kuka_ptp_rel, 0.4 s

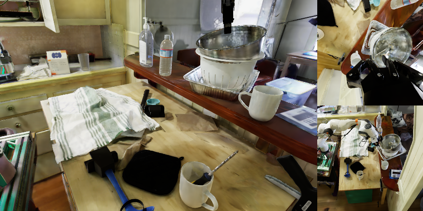R joints -19 23 9 -68 10 112 27, 756 -107 428, 39 16 -91, 57 73 38, 44. Camera 285 -588 467, 40 79 -46, 90 -43 4

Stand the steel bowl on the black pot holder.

PTP_REL {A1 -1.51, A2 2.99, A3 1.37, A4 2.62, A5 0.81, A6 0.13, A7 -8.10}
GRIP(52.1)
